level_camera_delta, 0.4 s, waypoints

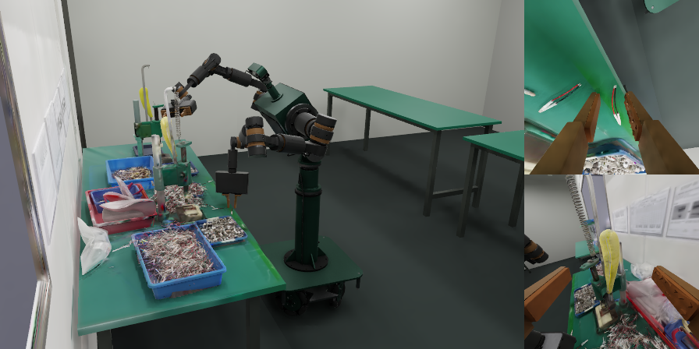R -381 444 1947, -7 7 -99, -99 15 8, 72. L -134 825 1865, -3 98 -17, 99 1 -13, 22. Base. Camera 845, 0 34 94, 100 0 0

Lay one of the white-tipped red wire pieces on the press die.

R500500500500500500500 L500507500500500500499 B500500500
